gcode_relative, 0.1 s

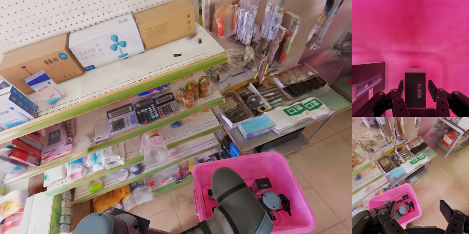R 375 -359 135, 50 0 -87, 1 -100 0, 88. L 351 -306 -801, 7 -16 -98, -92 -40 0, 55. Camera 79 -16 463, 52 30 -80, 30 -94 -16

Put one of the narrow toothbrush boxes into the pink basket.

T2 G91 G1 X-0.7 Y0.6 Z6.1 A0.0 B0.0 C0.0 S56.1
